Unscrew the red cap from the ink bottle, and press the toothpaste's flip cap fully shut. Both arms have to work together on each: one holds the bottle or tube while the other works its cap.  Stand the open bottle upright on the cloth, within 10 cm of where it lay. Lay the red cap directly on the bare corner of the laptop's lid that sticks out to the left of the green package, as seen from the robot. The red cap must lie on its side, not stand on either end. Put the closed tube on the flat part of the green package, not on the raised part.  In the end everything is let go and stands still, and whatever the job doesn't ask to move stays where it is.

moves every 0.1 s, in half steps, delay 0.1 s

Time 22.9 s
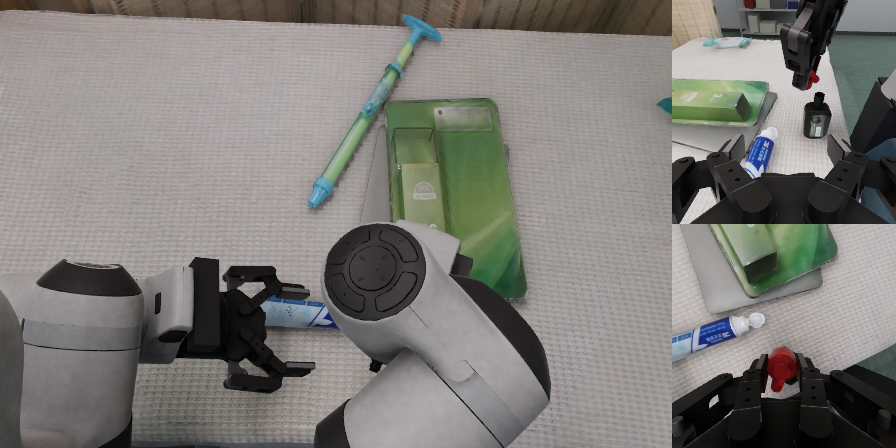C563 R525673296519597512590488459027e564543207 L495674301587547510511501401082e447543233

R484514541512522489490 L405472515493494525500
R487514533508518491490 L420478513494492522500
R486514531506518490490 L416476518494492522500
R488514532506520487490 L411478521494494522500
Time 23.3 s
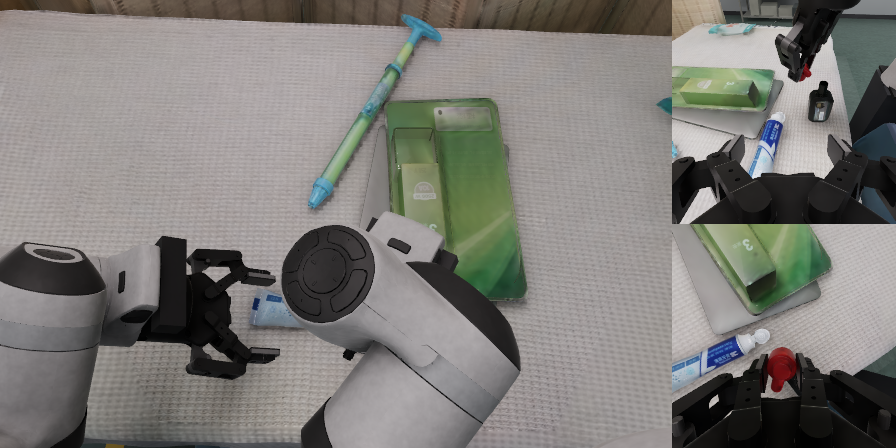C563 R523673301526595517585486449027e560543212 L485670303583555510512501401082e447542224

R488514535508522486490 L400478527493494525500
R486514529506518490490 L415482525495494519500
R485516530506518490490 L415482525493492520500
R486516531507520489490 L412482523493494520500
